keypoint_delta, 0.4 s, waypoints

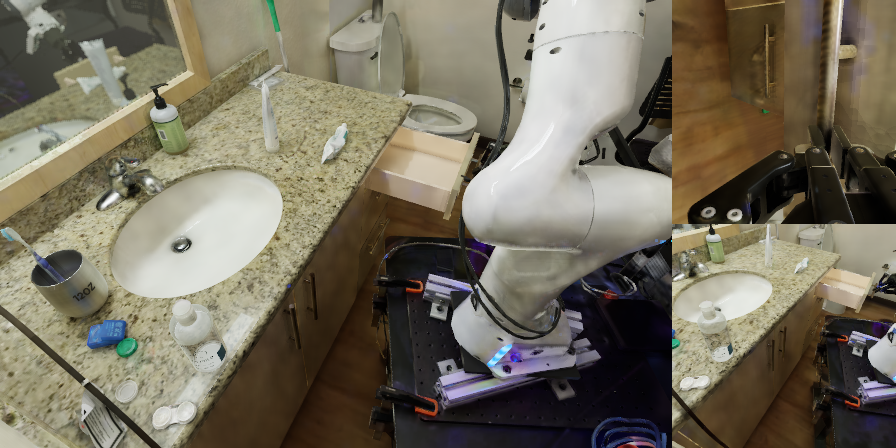R 417 685 851, -61 74 29, -67 -67 32, 12. Camera 608, 0 73 68, 100 0 0

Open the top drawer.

R540487477528517488536535484
